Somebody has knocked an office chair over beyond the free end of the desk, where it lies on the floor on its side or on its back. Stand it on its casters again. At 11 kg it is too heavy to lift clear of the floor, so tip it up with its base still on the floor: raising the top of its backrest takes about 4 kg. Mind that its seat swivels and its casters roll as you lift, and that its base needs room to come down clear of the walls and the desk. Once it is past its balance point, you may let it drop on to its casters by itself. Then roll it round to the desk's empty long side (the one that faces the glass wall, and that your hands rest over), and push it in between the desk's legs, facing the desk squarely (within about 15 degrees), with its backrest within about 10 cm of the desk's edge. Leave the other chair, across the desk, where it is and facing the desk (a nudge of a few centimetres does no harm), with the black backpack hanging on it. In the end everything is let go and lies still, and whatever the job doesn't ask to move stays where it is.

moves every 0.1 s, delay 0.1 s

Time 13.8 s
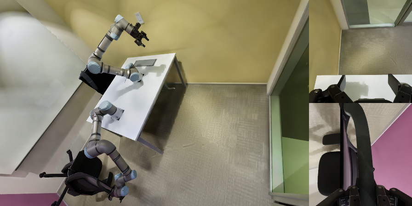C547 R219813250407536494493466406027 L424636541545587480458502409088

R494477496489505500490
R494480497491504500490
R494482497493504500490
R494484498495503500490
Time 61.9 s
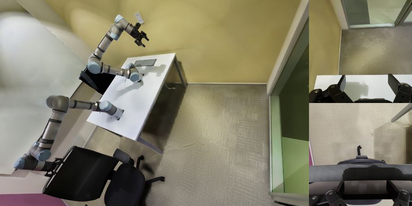C547 R184692298500600501548499588087 L424636541545587480458502409088

R518499491
R518499491
R519499491
R520499490
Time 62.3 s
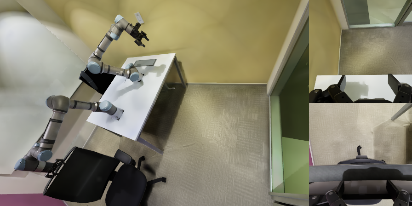C547 R189692296500600501548499588087 L424636541545587480458502409088

R522500489
R523500489
R523500489
R523499489
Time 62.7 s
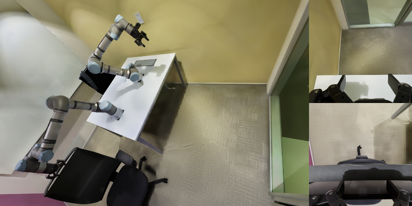C547 R194692293500600501548499588087 L424636541545587480458502409088

R523499489
R518499491
R518499491
R519499491
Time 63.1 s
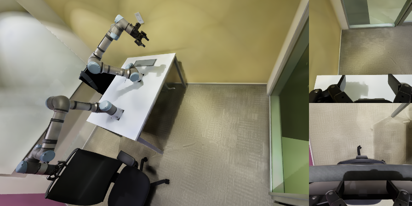C547 R199692291500600501548499588087 L424636541545587480458502409088

R520499490
R522499489
R523499489
R523499489
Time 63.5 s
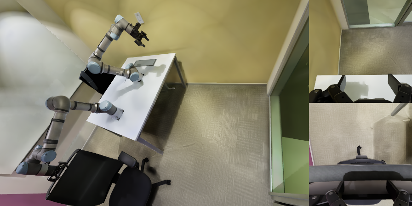C547 R203692289500600501548499588087 L424636541545587480458502409088

R523499489
R523499488500499500500
R518499491
R518500491
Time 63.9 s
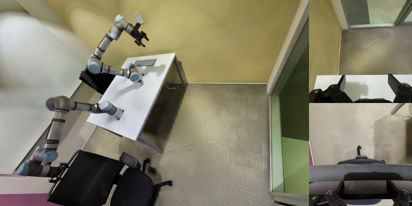C547 R209692287500600501548499588087 L424636541545587480458502409088

R519501491
R520501490
R523501489
R524501489
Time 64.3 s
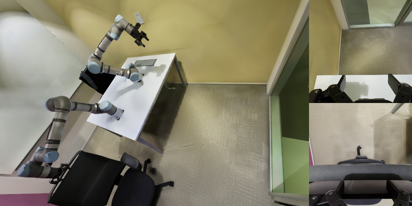C547 R213692285500600501548499588087 L424636541545587480458502409088

R524500489500499500500
R524500489
R524500489
R518501491
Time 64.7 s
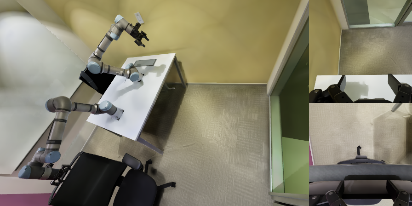C547 R218692282500600501547499588087 L424636541545587480458502409087

R518501491
R518501491
R520501491500499500500
R522500490
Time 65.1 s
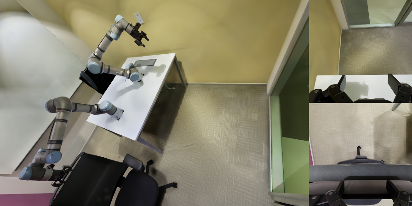C547 R223692280500600501547499588087 L424636541545587480458502409087

R524500490
R524500489
R524501489500499500500
R524501489
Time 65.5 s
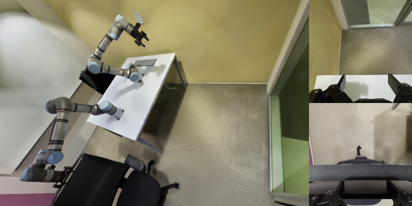C547 R228692278500600501546499589087 L424636541545587480458502409087

R519501491
R519501492500498499500
R519501492
R521500492500498499500
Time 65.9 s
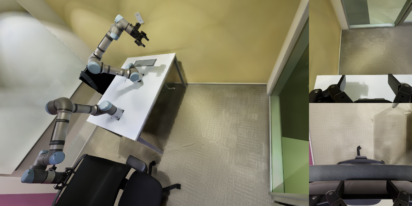C547 R233692276500600501545499589087 L424636541545587480458502409087

R523500491500497500500
R524500491500497500500
R524500491500497500500
R524501491500497500500
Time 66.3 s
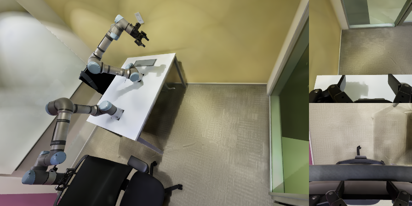C547 R238692274500600501543499590087 L424636541545587480458502409087

R524501491500497500500
R525501491500497500500
R525501490500497500500
R525501490500497500500
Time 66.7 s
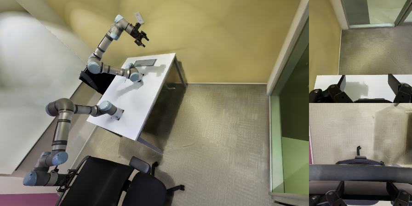C547 R243692272500600501541499591087 L424636541545587480458502409087

R525501490500497500500
R525501491500497500500
R525500491500497499500
R525500491500496499500
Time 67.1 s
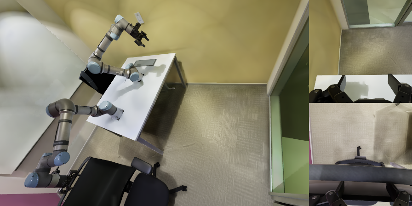C547 R249692270500600501539499592087 L424636541545587480458502409087

R525500491500496499500
R519500493500497500500
R520501493500497500500
R520501494500497500500
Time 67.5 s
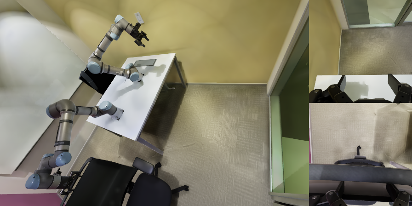C547 R255692268500600501536499593087 L424636541545587480458502409087

R521501494500496500500
R524501493500496500500
R525501493500496500500
R526501493500495500500
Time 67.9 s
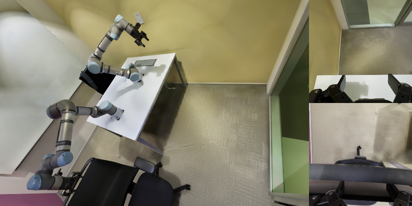C547 R259692267500600501534500594087 L424636541545587480458502409087

R526501493500495500500
R526501494500495500500
R520501495500496500500
R520501495500497500500
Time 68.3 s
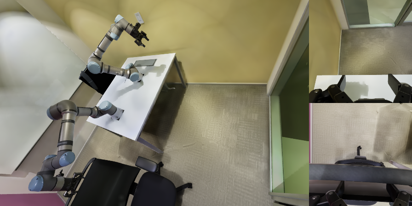C547 R265692266500600500530500595087 L424636541545587480458502409087

R520501495500497500500
R521501494500496500500
R523501494500496499500
R525501494500495499500
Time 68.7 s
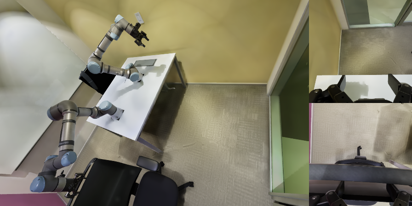C547 R269692265500600500528500596087 L424636541545587480458502409087

R526501494500495499500
R526501494500495500500
R526501494500495500500
R520501495500496500500
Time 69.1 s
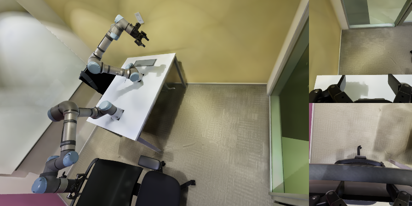C547 R275692263500600500524500597087 L424636541545587480458502409087

R520501496500496500500
R520501496500496500500
R522501496500495500500
R524501496500495500500
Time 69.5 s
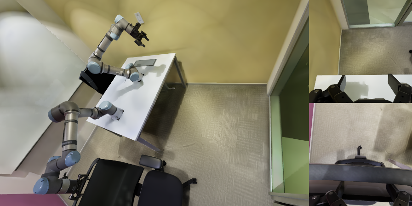C547 R280692262500600500521500598087 L424636541545587480458502409087

R526501496501494500500
R526501496501494500500
R526501496501494500500
R526501496500494500500
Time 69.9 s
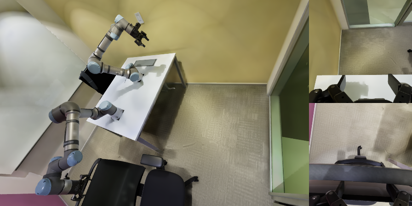C547 R285692261500600500517500599087 L424636541545587480458502409087

R520501497500496500500
R521501497500496500500
R521501497500496500500
R522501497500495500500
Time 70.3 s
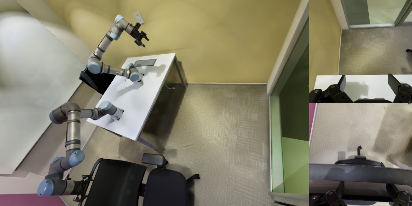C547 R291692261500600500513500599087 L424636541545587480458502409087

R524501497500495500500
R526501497500494499500
R526501497500494500500
R526501497500494500500
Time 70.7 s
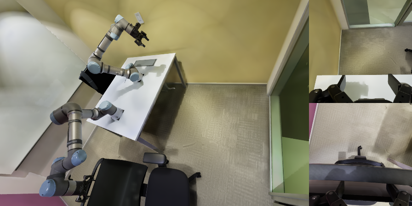C547 R296692260500600500510500600087 L424636541545587480458502409087

R526501497500494500500
R527501498500494500500
R527501498500495500500
R527501499500495500500
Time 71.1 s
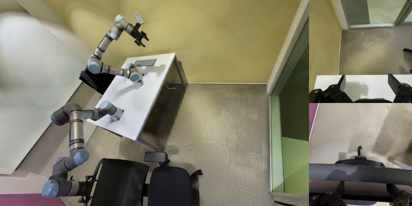C547 R302692259500600500505500600087 L424636541545587480458502409087

R527501499501495500500
R526501499501495500500
R526501499501495500500
R526501499500495500500
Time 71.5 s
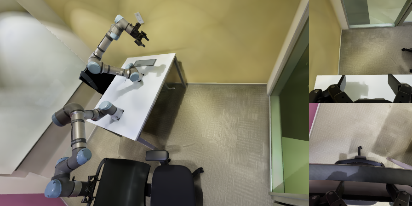C547 R308692259500600500501500600087 L424636541545587480458502409087

R527501499500495499500
R521501499500496499500
R521501499500496499500
R521501500500496500500
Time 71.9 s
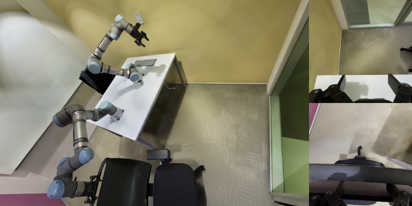C547 R314692259500600500497500600087 L424636541545587480458502409087

R522501500500495500500
R525501500500495500500
R526501500500494500500
R527501500500494500500
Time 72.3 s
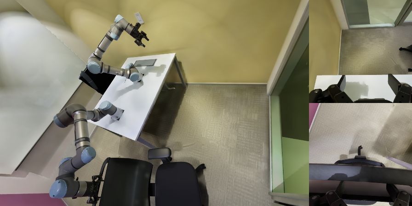C547 R318692259500600500494500600087 L424636541545587480458502409087

R526501500499494500500
R526501501499495500500
R526501501499495499500
R527501501499494499500
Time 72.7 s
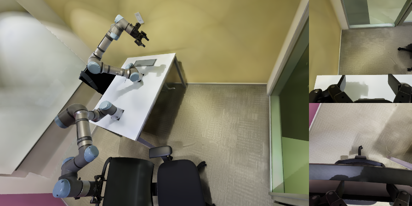C547 R324692259500600500490500599087 L424636541545587480458502409087

R527501501499494499500
R527501501499494499500
R527501501499494499500
R527501501499494500500
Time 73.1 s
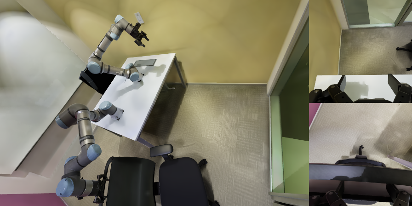C547 R330692259501600499485501599087 L424636541545587480458502409087

R527501501499494500500
R527501501500494500500
R521501501500495500500
R521502502500495499500
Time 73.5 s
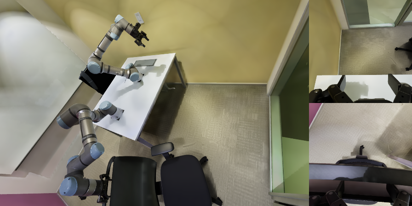C547 R336692260501600498481502598087 L424636541545587480458502409087

R520502503500495499500
R522502503499495499500
R524502504499494499500
R526501504499494500500
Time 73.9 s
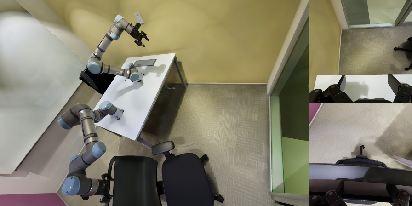C547 R341692260501600498477503597087 L424636541545587480458502409087

R526501505499493500500
R526501504499493500500
R526501505499493499500
R521501503499495499500
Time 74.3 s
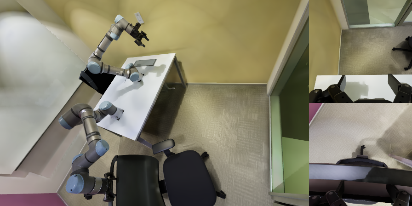C547 R347692261502600497472504596087 L424636541545587480458502409087

R521501504499495499500
R521501504499495499500
R522501504499494500500
R524501505499494500500
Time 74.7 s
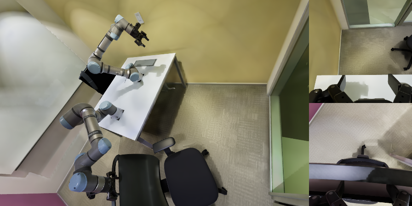C547 R351692262502600496468505595087 L424636541545587480458502409087

R526501505499493500500
R526501506499493500500
R526501506499493499500
R526501506499493499500
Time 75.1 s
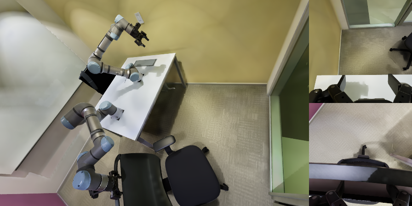C547 R357692263503600495464505593087 L424636541545587480458502409087

R526501506499493499500
R526501507499493499500
R525501507499493500500
R525501508499493500500
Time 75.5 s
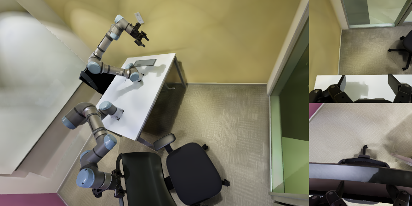C547 R363692265504600494459507591087 L424636541545587480458502409087

R525501508499493500500
R525501508499493500500
R525501508500493499500
R526501508500492499500
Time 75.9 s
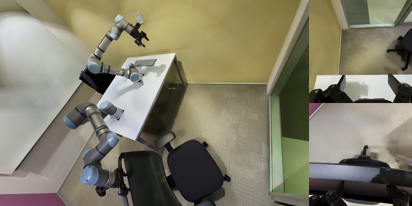C547 R368692267504600494454507588087 L424636541545587480458502409087

R520501506500494499500
R520501507500494500500
R520501508499494500500
R521501509499494500500
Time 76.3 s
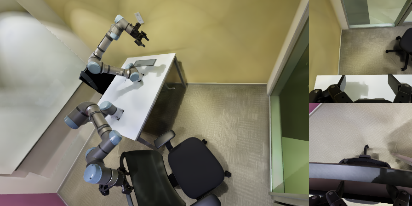C547 R373692268505600494449508586087 L424636541545587480458502409087

R522501510499493500500
R524502511499492499500
R524502511499492499500
R524502511500492500500
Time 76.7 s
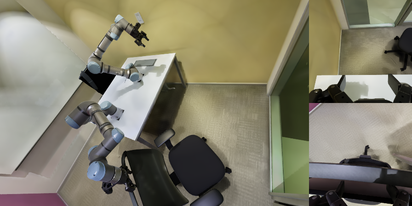C547 R378692271505600493445509583087 L424636541545587480458502409087

R523502511500493500500
R518502508500494500500
R517501508500495500500
R516501507500495500500
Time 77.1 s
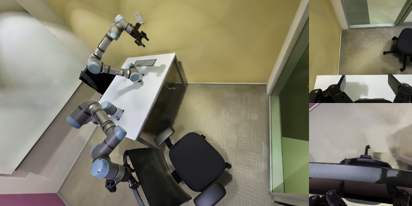C547 R383692273506600493440509580087 L424636541545587480458502409087

R516501507500495500500
R516501508500495500500
R516501508500495500500
R514501508499495500500
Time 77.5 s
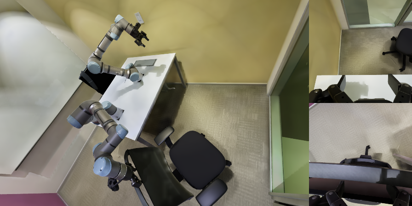C547 R387692275506600493437509577087 L424636541545587480458502409087

R513501507499496500500
R512501506499496500500
R510502505500496500500
R509501505500497500500
